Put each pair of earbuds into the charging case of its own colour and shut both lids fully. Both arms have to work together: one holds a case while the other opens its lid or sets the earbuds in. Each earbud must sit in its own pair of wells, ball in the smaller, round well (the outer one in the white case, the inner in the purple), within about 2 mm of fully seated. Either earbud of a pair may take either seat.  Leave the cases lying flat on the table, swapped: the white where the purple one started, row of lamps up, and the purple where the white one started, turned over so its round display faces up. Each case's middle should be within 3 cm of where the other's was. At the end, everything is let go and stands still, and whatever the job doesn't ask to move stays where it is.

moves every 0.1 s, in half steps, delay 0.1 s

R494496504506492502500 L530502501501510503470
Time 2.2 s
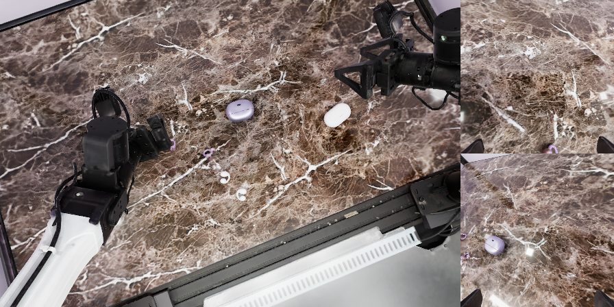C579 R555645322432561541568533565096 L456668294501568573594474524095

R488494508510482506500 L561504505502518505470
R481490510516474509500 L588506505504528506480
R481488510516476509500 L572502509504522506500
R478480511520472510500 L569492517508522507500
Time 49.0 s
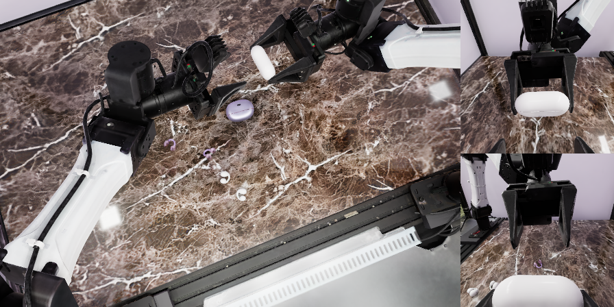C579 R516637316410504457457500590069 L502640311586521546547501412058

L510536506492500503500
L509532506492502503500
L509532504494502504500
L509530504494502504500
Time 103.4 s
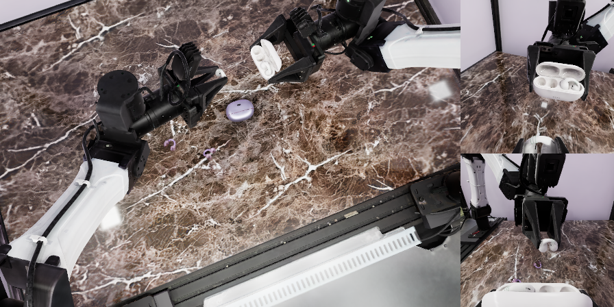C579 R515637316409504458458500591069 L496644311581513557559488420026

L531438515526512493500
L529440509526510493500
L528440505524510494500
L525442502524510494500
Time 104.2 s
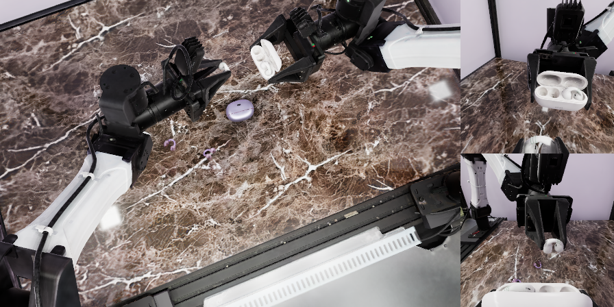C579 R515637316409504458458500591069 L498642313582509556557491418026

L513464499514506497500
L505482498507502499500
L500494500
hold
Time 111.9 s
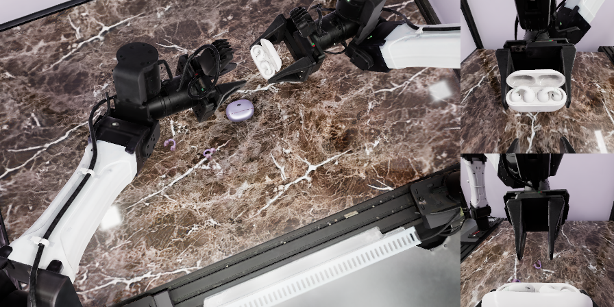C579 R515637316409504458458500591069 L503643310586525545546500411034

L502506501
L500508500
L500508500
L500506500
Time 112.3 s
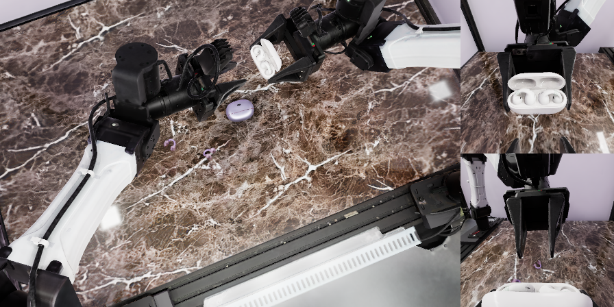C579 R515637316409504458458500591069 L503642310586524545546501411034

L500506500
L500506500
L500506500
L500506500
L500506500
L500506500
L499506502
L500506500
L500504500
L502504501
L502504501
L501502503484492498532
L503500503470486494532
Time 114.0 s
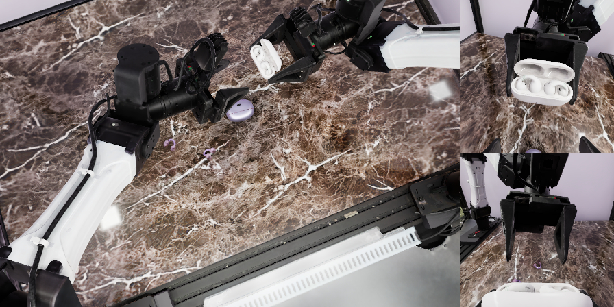C579 R515637316409504458458500591069 L502645309583530547553480418066

L514462508453470488500
L515460506453472488500
L513462505453470488500
L511464504451470487500
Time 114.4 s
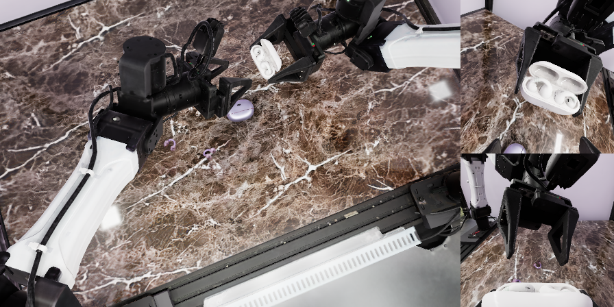C579 R515637316409504458458500591069 L504643309579537549561458432066

L511468504451470487500
L512468503451470487500
L514472503451472489500
L514478503449472488500
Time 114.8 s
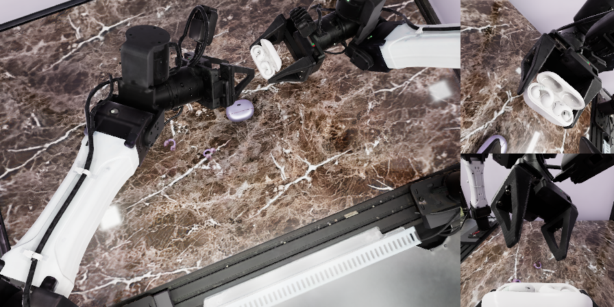C579 R515637316409504458458500591069 L505638309575543550565440453066

L514486503448472490500
L512498503445472491500
L513504501444472490500
L513502499444472490500
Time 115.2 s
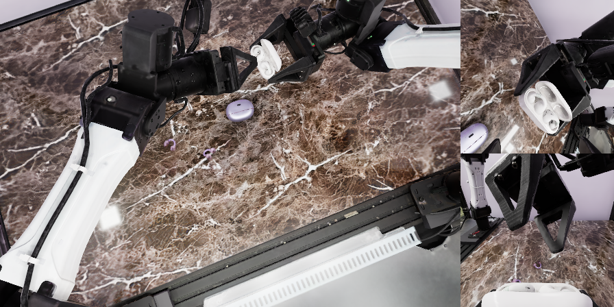C579 R515637316409504458458500591069 L507633310573549548564427476066

L514500497445472491500
L516498498445472491500
L516500498445472491500
L516502498445472491500
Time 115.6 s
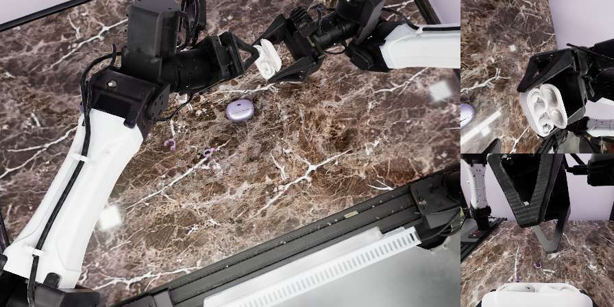C579 R515637316409504458458500591069 L508630311570555544560420504066

L533510505452478500500
L551514512459482510500
L559532513473490513500
L554554505480494513500
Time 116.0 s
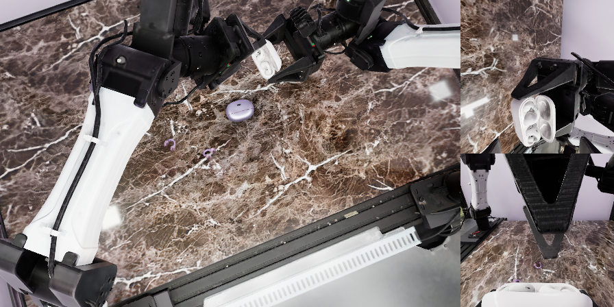C579 R515637316409504458458500591069 L513629315568561540556421525066

L516556487489496506500
L486538486499496497500
L469518485508496490500
R500494500 L462492482514496486500
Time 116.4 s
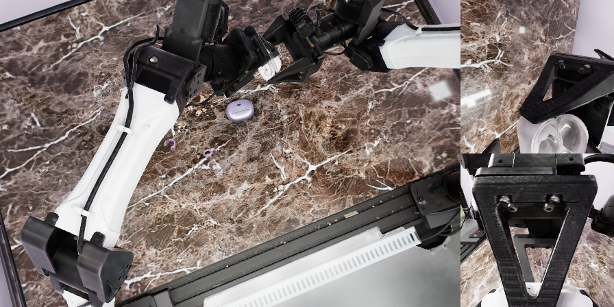C579 R515638316410505457457502590069 L518639314568565535557424531067

R501484503504502506500 L459490479513498484500
R501484503506502507500 L462496482514498482500
R502484501504502506500 L484490496520490476500
R503488499 L505480504527484470500
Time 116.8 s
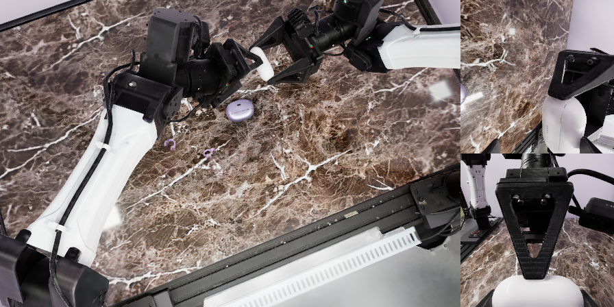C579 R515639316409504458458502591069 L512640311572557539549418528067

R504490501 L510478508526474467500
R504492500 L513478512525470465500
R504496500 L516476515525468465500
R503498499 L519472523528466464500
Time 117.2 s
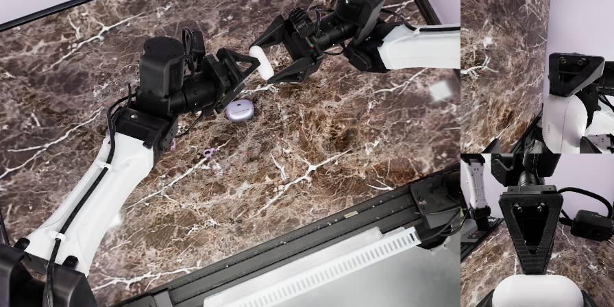C579 R515638316409503458458500591069 L512640311576540551532408523067

R501498496 L523466522532464463500
R499500491 L528458522535464460500
R498504488 L530452523539464457500
R500508489 L531454525539466456500
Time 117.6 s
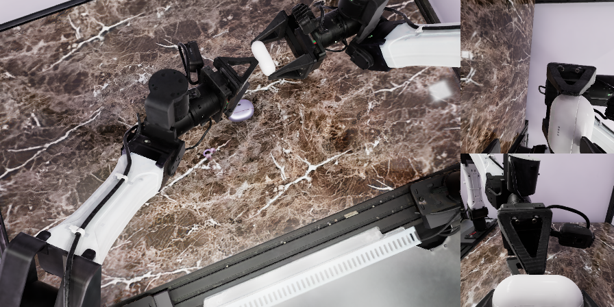C579 R516636318409502460460498591069 L513641313571523566515403518067

R497512490496496494500 L530458523539466456500
R496512488498496495500 L529456518539466456500
R494508487497494497500 L524462510531474467500
R496504488 L514470502520482478500
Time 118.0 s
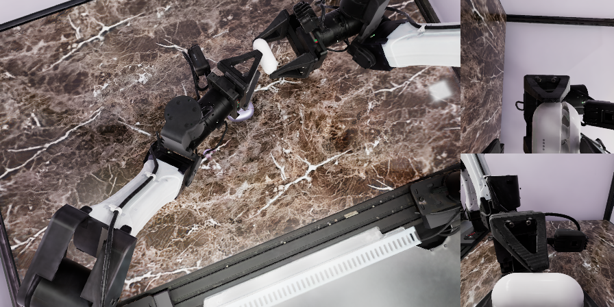C579 R516637318408503460460500592069 L517638317563500577495400504067

R500500496 L501474503513486488500
R503500508 L494472504510488491500
R503500510 L496480505509490495500
R503500510 L499486502506492496500
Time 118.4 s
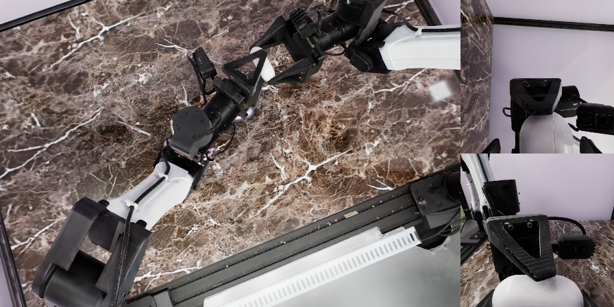C579 R515637315410503457457501590069 L518636317560493580489401499067

R501500507 L502490501505494498500
R501500507 L504496500
R500500506 L505500498
R500500506 L503504499
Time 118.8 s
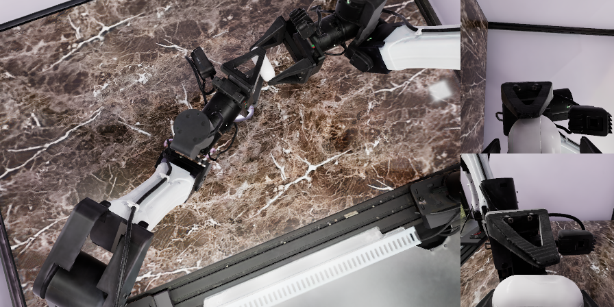C579 R515637315410503457457501590069 L518634317557489581487401496067

R500500506 L502506501
R500500506 L502506501
R500500506 L502506501
R500500506
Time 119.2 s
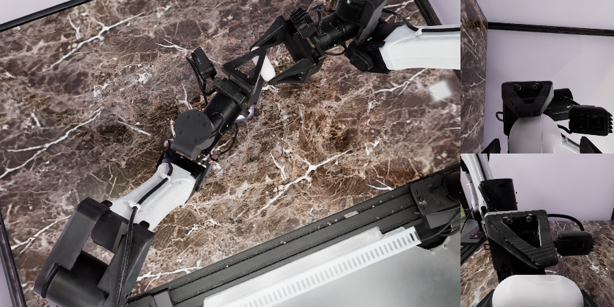C579 R515637315410503457457501590069 L518634317557489581487401496067

R499502504
hold
R500504500
R500504500
R500504500
R500504500
R500504500
R500504500
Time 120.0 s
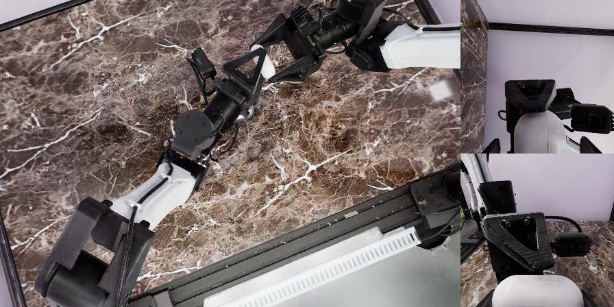C579 R515637316409503458458500591069 L518634317557490581488401496067

R500504500
R500504500
R500504500
R500504500 L500500500500500500495
R500504500 L500500500500500500495
R500504500 L500500500500500500494
L500500500500500500494
L500500500500500500494
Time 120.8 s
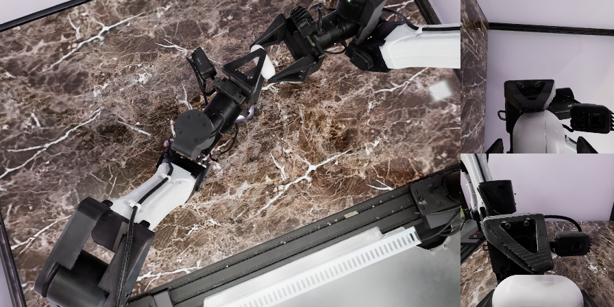C579 R515637316409503458458500591069 L518634317557490581488401496061

L500500500500500500494
L500500500500500500494
L500500500500500500494
L500498500500500500494
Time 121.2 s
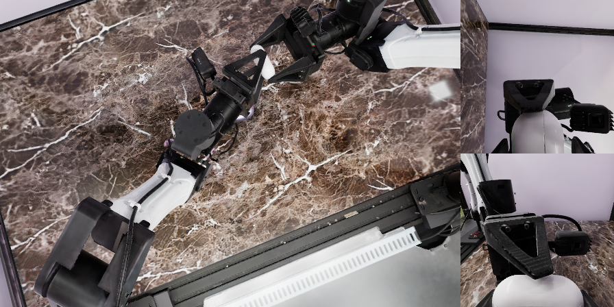C579 R515637316409503458458500591069 L518634317557490581488401496052

L500500500500500500494
L500500500500500500494
L500498500500500500494
L500500500500500500494
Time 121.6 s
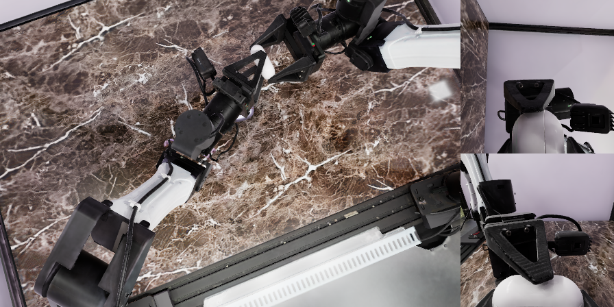C579 R515637316409503458458500591069 L518634317557490581488401496044

L500498500500500500494
L500496500501500498494
L500496500501500498494
L500496500501500498495
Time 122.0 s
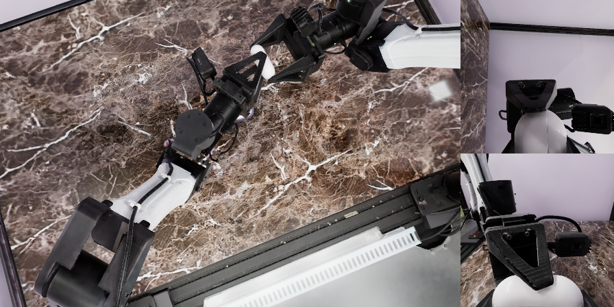C579 R515637316409503458458500591069 L518635318557490581488401497040

L500496500501500498495
L500496500501500498507
hold
hold
